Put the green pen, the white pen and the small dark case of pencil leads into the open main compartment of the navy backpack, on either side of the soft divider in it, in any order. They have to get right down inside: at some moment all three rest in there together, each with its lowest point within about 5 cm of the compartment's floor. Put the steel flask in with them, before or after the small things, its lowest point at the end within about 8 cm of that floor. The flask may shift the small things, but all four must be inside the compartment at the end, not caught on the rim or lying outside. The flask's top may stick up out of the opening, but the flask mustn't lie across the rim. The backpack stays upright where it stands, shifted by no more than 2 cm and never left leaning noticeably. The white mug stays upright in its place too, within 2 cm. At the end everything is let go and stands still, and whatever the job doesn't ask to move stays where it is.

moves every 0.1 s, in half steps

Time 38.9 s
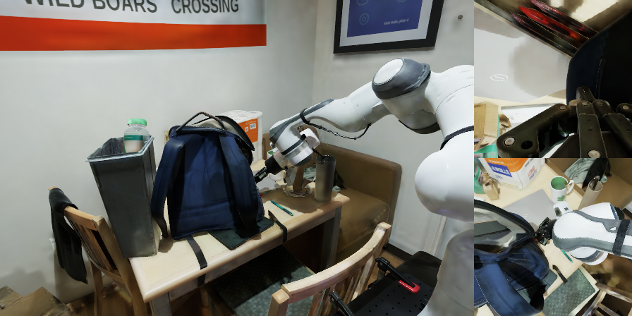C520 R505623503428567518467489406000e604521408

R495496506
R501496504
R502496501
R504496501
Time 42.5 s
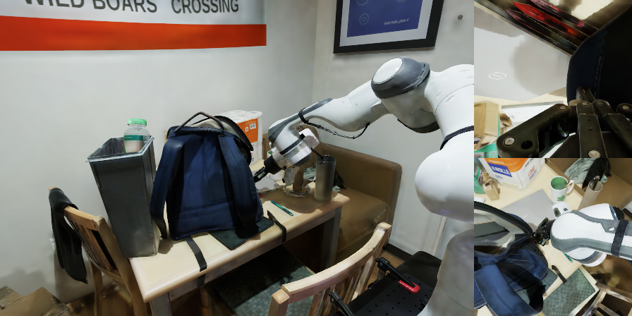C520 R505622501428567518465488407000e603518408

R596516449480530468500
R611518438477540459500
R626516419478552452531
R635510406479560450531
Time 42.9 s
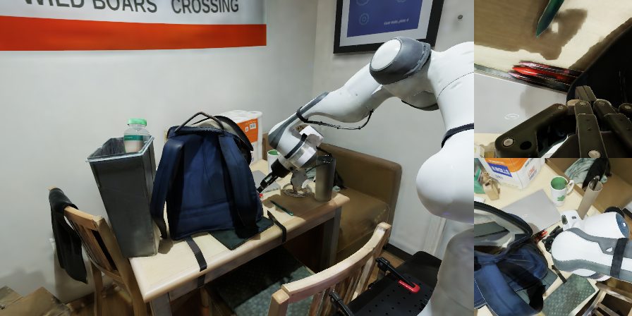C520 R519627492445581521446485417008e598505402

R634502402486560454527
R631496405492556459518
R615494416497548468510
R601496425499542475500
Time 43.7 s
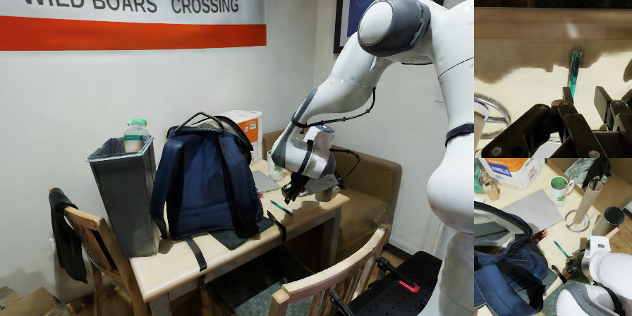C520 R545628471480593531415499447030e583486387

R504504499
R499504504
R497506505
R497506505
R497506505
R497508505
R497508505
R497508505
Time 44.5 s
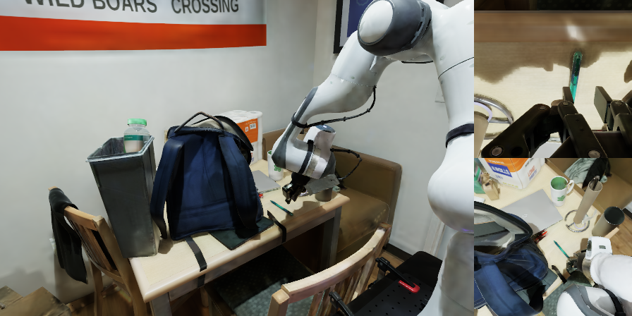C520 R546627471481593532414500448030e582485386

R497508505
R497506505
R497504505
R498502507
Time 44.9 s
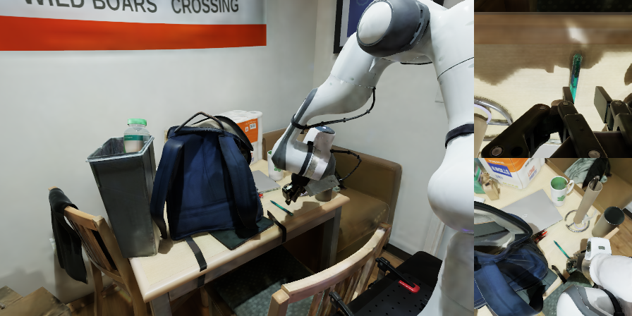C520 R546628471481593532414500448030e582486386

R498500507
R498500507
hold
hold
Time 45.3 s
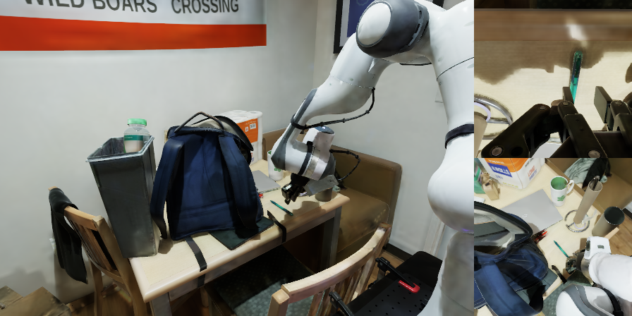C520 R545628472481593532415500448030e582486387

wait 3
R499506498
R498512501
R497526503
R496538507
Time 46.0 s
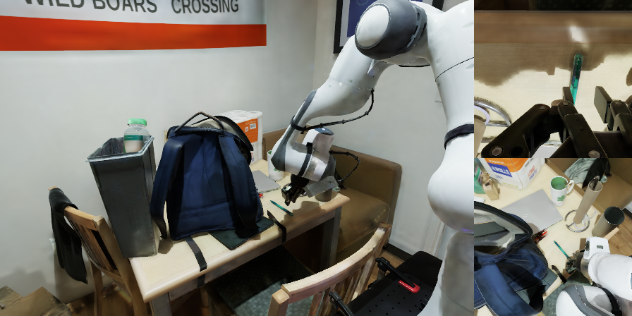C520 R545630471481593532415500448030e582487388

R495546510
R493550512
R491544513
R489538512
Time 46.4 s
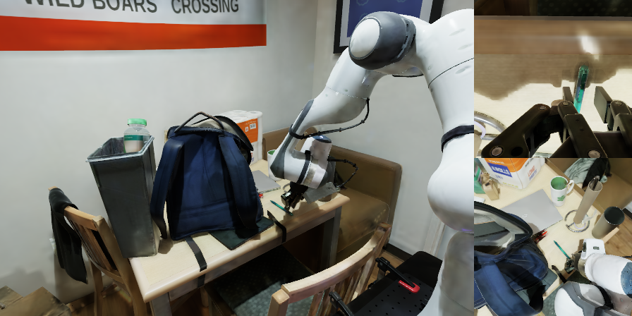C520 R545637472482593531415501448030e581492392

R488528510
R490520509
R492514507
R493512504
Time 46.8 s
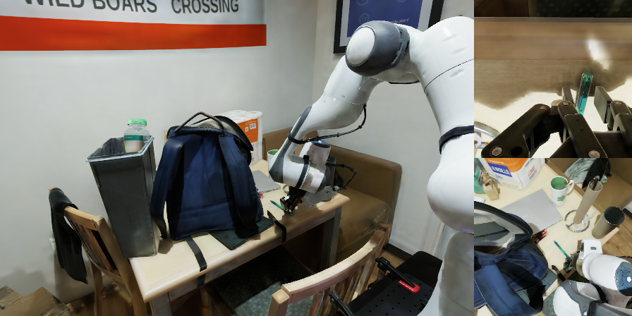C520 R545641473482593531415501448030e581496395

R495508504
R494504502
R494500502501500502470
R494500500501500502470
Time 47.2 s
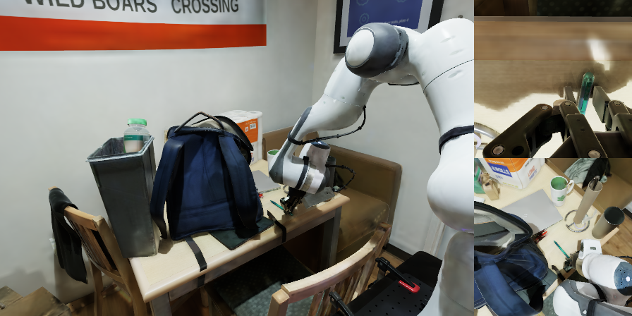C520 R545641474482593532414501448023e582496395

R496500499501500502473
R495502497501500502482
R497502497501500502491
R499502498500498500491
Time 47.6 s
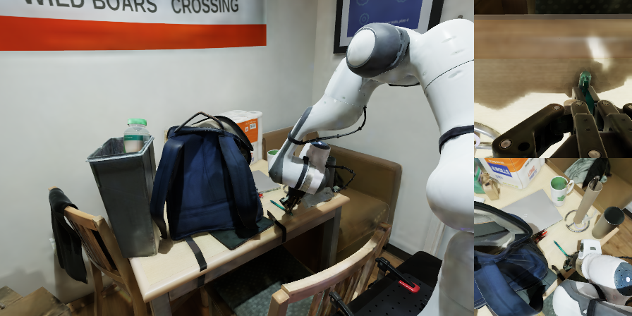C520 R544641474481593532414500449009e582497396

R499502498500498500491
hold
hold
hold
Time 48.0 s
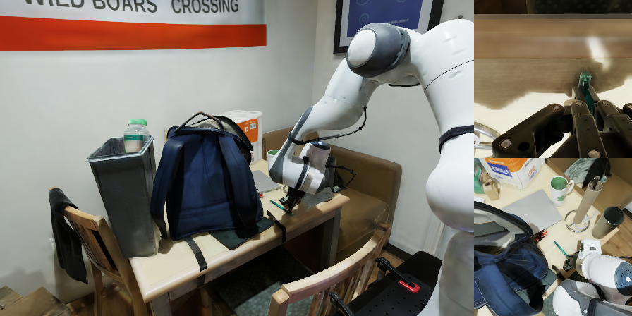C520 R544641474481593532414500448009e583497396

hold
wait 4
R503488495
R503474495
R504446491499502502491
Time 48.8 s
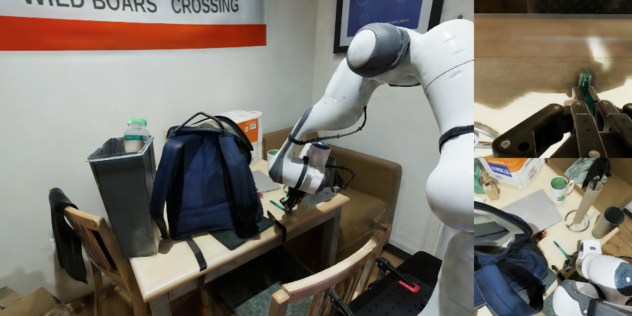C520 R544641474481593532415500448009e583497396

R503418489497502505491
R494378481492510517491
R486348473488516529491
R473320466479526544491
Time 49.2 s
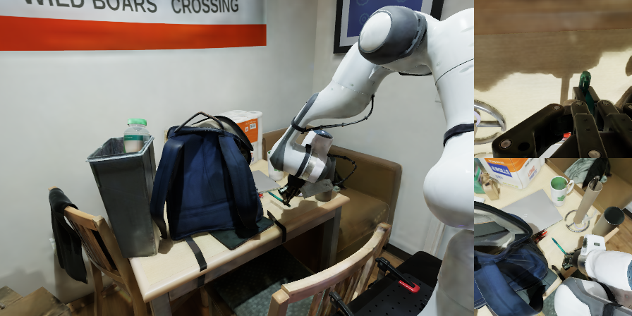C520 R541631475475592532414494450009e586491392

R467308460472532554491
R462304455463536559491
R459308452457538559491
R454312451450538550491
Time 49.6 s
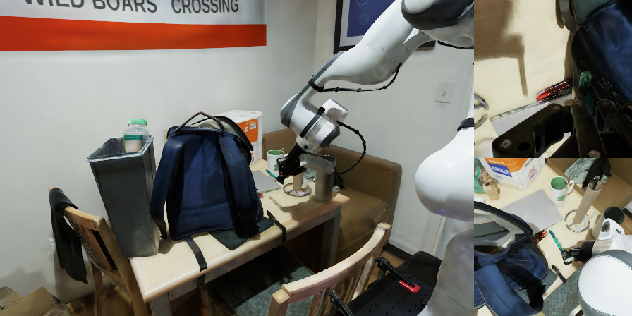C520 R534602472450584522415457470009e598476377

R447314453446538543491
R441312457439538533491
R438308460435538527491
R441312463428540517491
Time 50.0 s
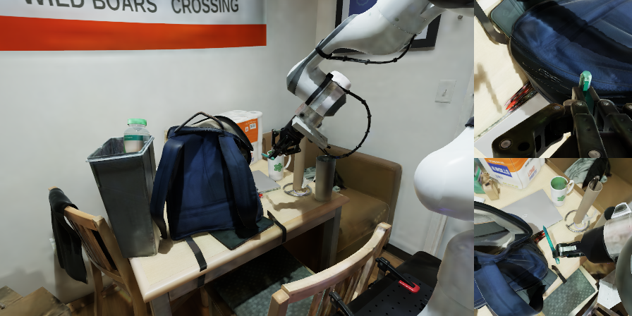C520 R524576467438578508422437501009e596469364

R445318468424540510491
R439334478422536504491
R431350487423534502491
R419376501426528503491
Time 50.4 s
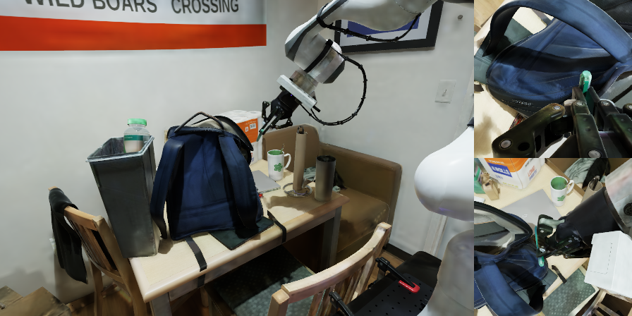C520 R517554464435576492427440533009e594467360

R405398516430524504491
R396428530435518505491
R393452542439514505491
R403474545445510504491
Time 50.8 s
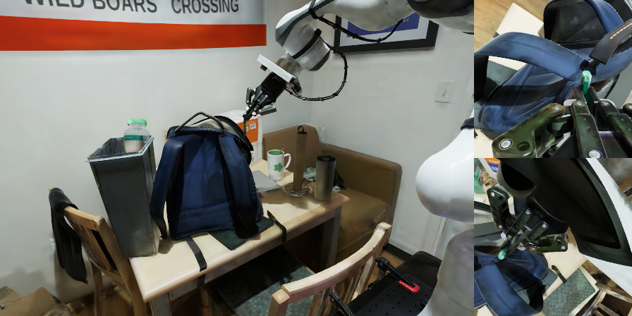C520 R501541467431569476433454558009e594474373

R414488546448510501491
R434496538457508496491
R448496528465506494491
R467492516477504492491
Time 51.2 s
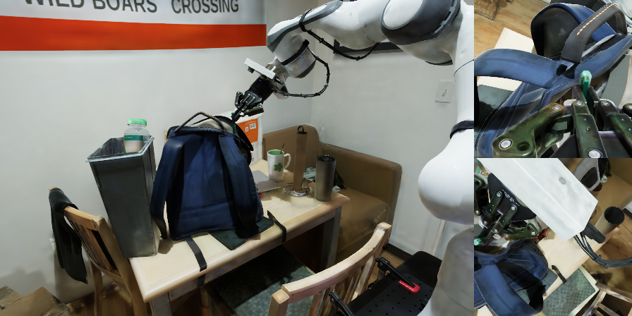C520 R492543472430563466436465569009e592484387

R479486506486502494491
R489482497490500495491
R493480492492500494491
R495482489494500493491
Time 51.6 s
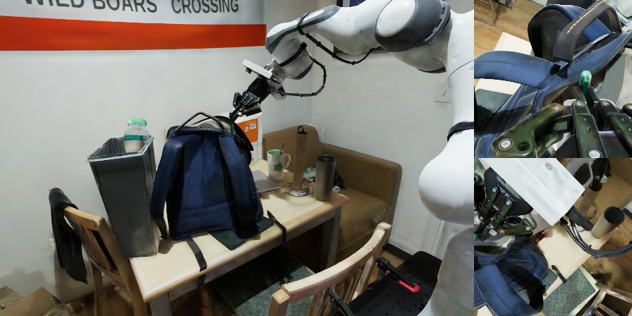C520 R491543474429561465437467570009e591487390

R495484489494500493491
R495488489496500493491
R496492493
R501496496
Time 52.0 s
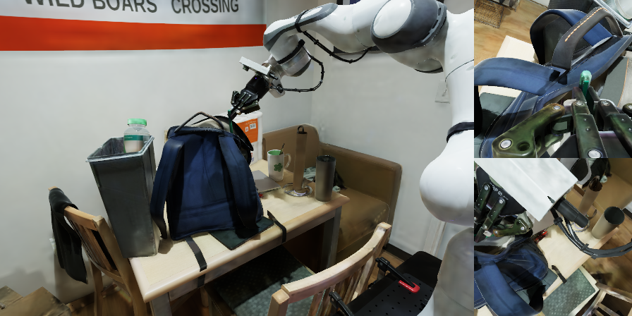C520 R490541473431562463436470571009e590488390

R504498499
R506500498
R504500499
hold
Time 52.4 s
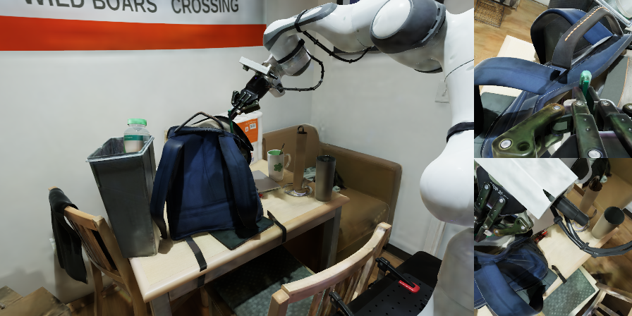C520 R490541473431563463436471571009e589488390

hold
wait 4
R501502498
R490510503491502496491
R481518508483504491491
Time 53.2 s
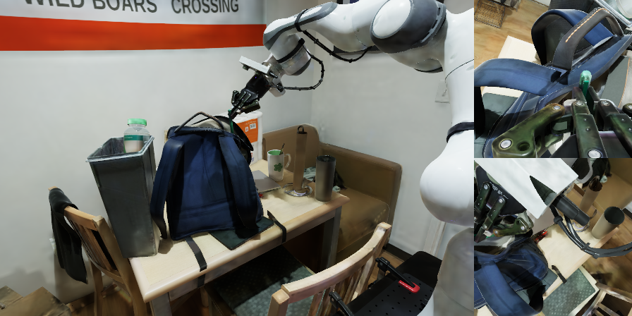C520 R490541472432563463436473572009e589488390

R464540519472510481491
R449558532462514476491
R440576536464514477491
R437588535469512480491
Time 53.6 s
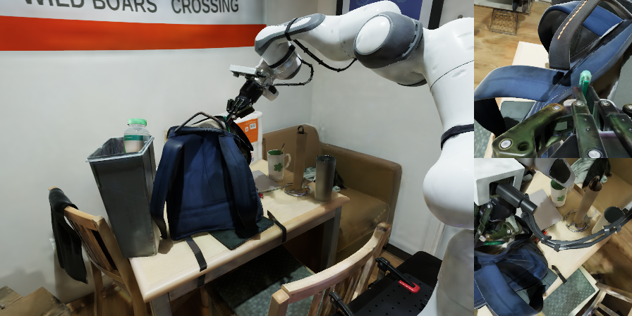C520 R486547472438565457437491577009e584495395

R444586531480508487491
R451576525488506493491
R462556520494504500491
R471542515
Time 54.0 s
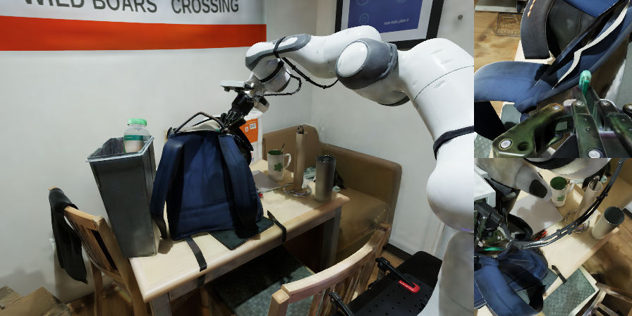C520 R479559473441565453439502579009e577506400

R479526514
R484516515
R486512517501504502514
R488510516501504502512
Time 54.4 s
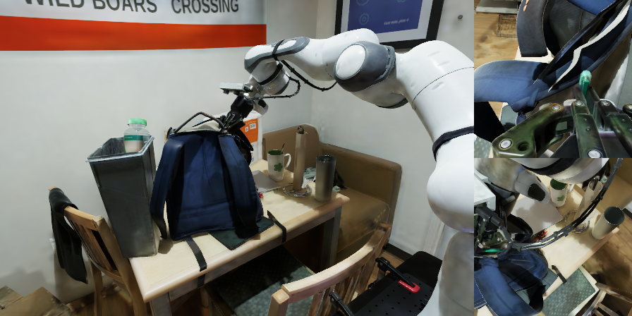C520 R479561473441565452439503579013e576507401

R488510516501504502512
R488510516
R489510512
R491508511
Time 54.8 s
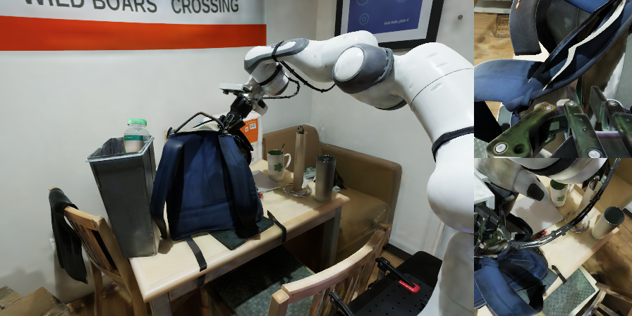C520 R478561474440565453440502580021e576509401

R492506509
R495502506
R499500504
R503498503
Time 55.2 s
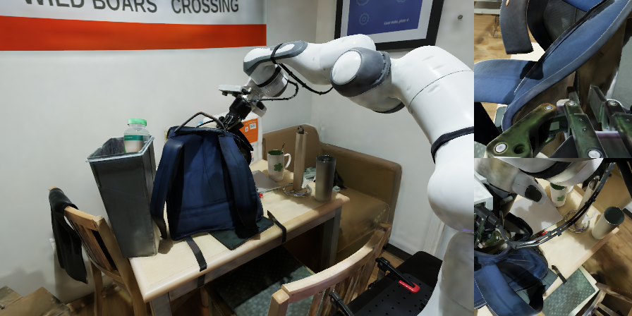C520 R477562475439564453440502580021e575510402

R502498501
R502498501
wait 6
R508490500
R511480501
R517472501
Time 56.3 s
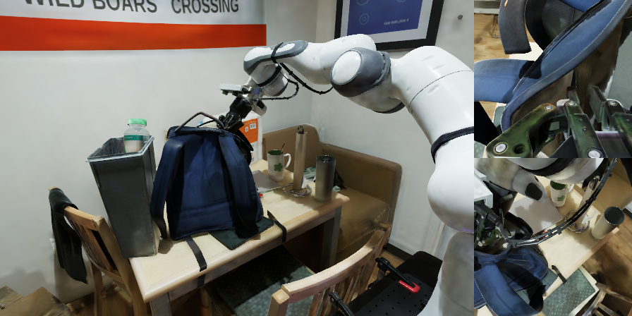C520 R477561476439564454441502581021e575510402

R521464500502498501500
R524460497
R527458492501494504500
R528456490504494505500
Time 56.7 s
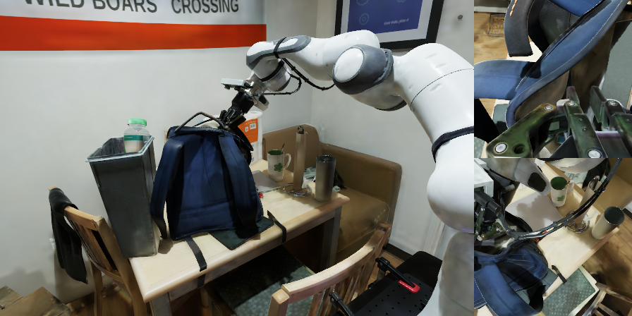C520 R479557478438565456442499581021e576508401

R530456487504492507500
R538446480510488512500
R547438474515486516500
R561444472522482517500
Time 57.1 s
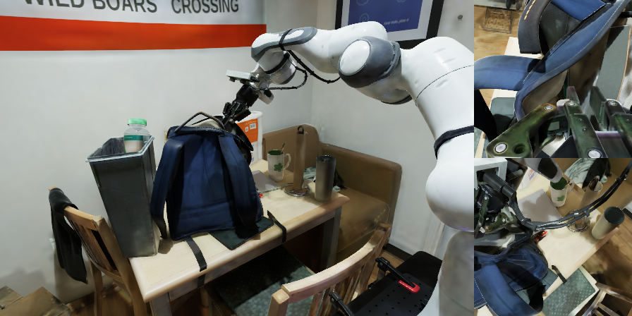C520 R484550480437566459440492579021e580504400

R573454472527482515500
R594484479535482504500
R609510482541482496500
R635538490547480484515
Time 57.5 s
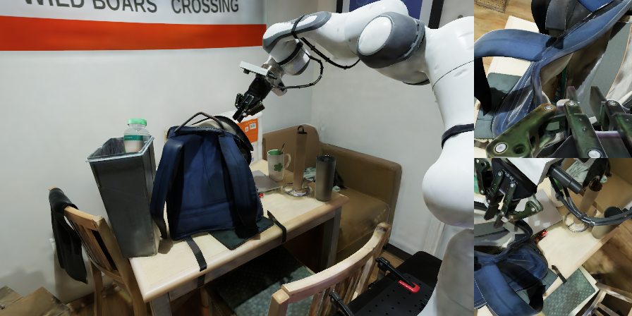C520 R497547483438572467435477572022e587493394

R657560496552478472515
R670570498554476465512
R677572498556474463500
R680570495556472463500
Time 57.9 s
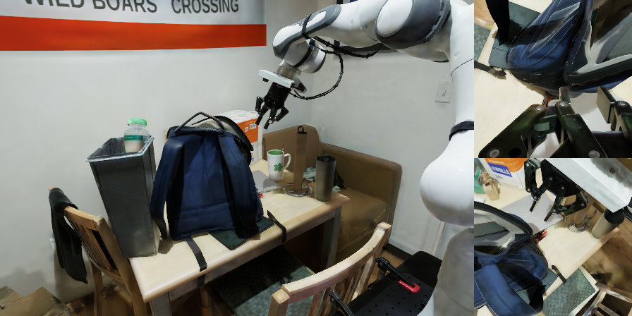C520 R522556489454587486425470558036e592483385

R681570491553470461500
R682568488551468460500
R680568487551468460500
R677568486548466459500
